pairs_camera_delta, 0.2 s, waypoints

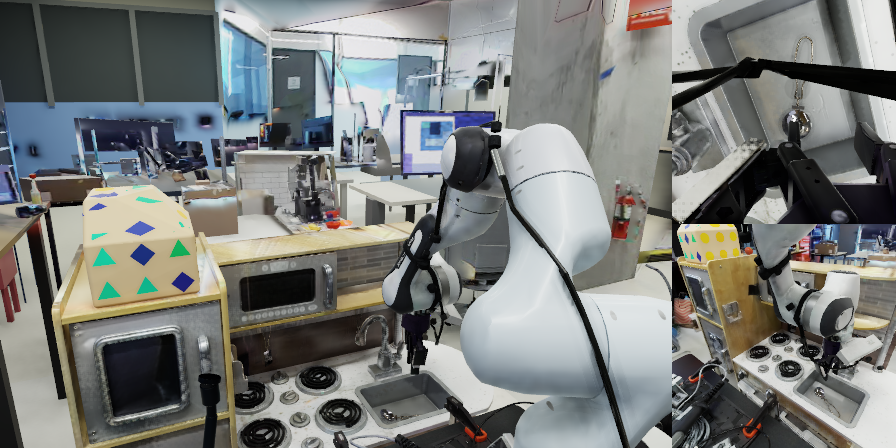R 204 372 1195, 0 96 29, 5 29 -96, 46. Camera 787, 0 -96 -26

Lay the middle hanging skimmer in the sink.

position x=+4 y=-3 z=-25 rotation rx=-1.9 ry=-0.2 rz=-0.2 grip=+1
